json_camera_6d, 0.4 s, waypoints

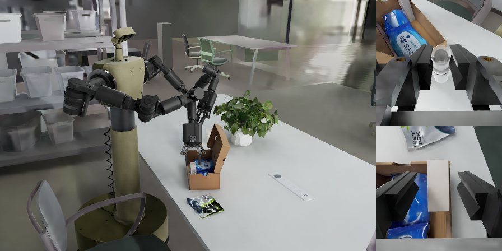R 25 190 1703, 3 100 -5, -100 2 -5, 47. L 61 -17 1989, -35 88 -33, -86 -16 48, 19. Camera 895, 0 -94 -34
{"right": {"position": [0.025, 0.190, 1.703], "rotation": [0.052, -0.056, -0.997, -0.998, 0.023, -0.054], "gripper": 0.047}, "left": {"position": [0.061, -0.017, 1.989], "rotation": [-0.372, -0.450, -0.812, -0.860, -0.163, 0.484], "gripper": 0.019}}

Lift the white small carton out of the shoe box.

{"right": {"position": [0.026, 0.204, 1.701], "rotation": [0.062, -0.060, -0.996, -0.997, 0.032, -0.064], "gripper": 0.012}, "left": {"position": [0.101, -0.049, 2.089], "rotation": [-0.245, -0.428, -0.870, -0.942, -0.109, 0.319], "gripper": 0.000}}
